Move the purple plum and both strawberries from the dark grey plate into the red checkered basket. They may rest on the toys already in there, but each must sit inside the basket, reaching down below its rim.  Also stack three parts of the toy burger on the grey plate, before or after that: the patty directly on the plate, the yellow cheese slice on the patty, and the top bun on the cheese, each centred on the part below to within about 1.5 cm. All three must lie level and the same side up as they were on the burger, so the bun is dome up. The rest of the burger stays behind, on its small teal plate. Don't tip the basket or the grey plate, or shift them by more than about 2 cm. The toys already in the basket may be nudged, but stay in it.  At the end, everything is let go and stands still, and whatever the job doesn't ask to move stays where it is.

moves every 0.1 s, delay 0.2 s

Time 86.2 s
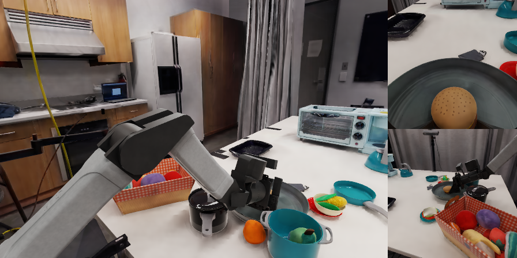C515 R553602391558538572578501437060

R500500499500500500515
R500500499500500501511
hold
hold
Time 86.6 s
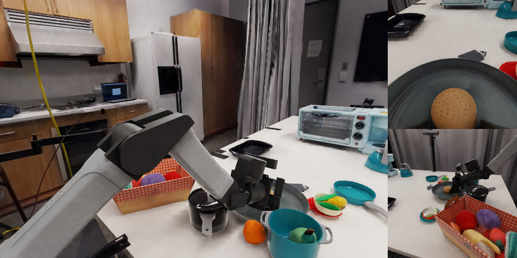C515 R553602391558538572578501437075

hold
R499494500
R499487500
R499474501
R500461501
R499446499499500501500
R500432498499500500500
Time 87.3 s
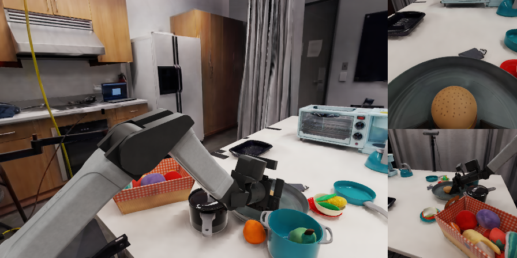C515 R552602391557541571578501437075

R497426494496500503500
R494427489492500505500
R494445490492500505500
R494466491494500503500
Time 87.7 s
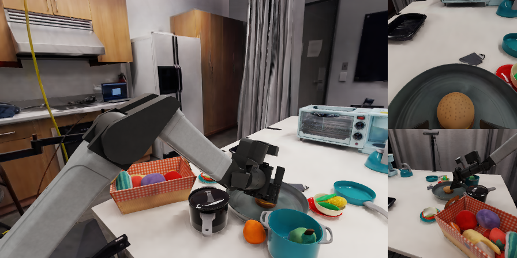C515 R551588390555545570578502437075

R494485492495500503500
R495494493495501503500
R498490495497501501500
R501486497
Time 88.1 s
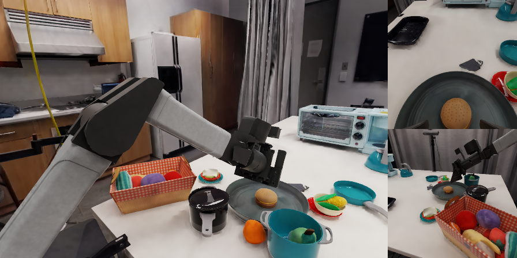C515 R550582389553549569578502438075

R503483498
R504481500501500497500
R504481501502501496500
R504484501502501497500
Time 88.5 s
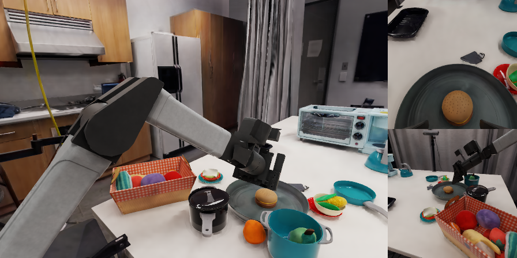C515 R548584388551553567578503438075

R503491500
R502499501
R501504500
R500504500
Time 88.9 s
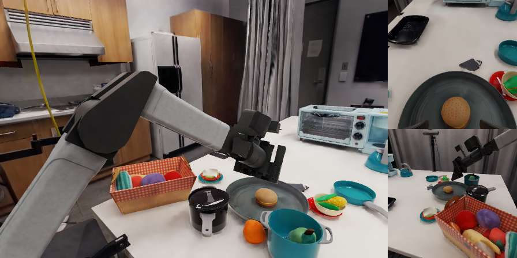C515 R550578388553551568578502438075

R500504500
R500504500
R500504500
R500504500
R500504500
R500504500
R500504500
R500504500
R500504500
R500504500
R500504500
R499505500
R499505500
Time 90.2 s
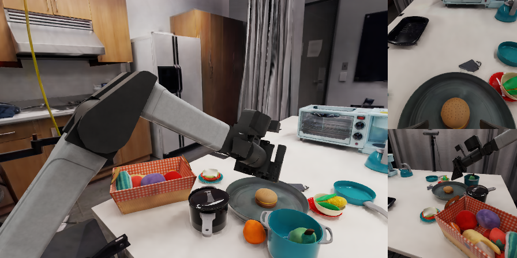C515 R550578388554550568578501438075

R499504500
R499505500
R499504499
R499504499
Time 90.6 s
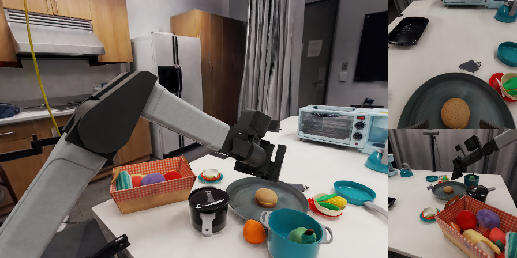C515 R550578388554550568578501438075

done
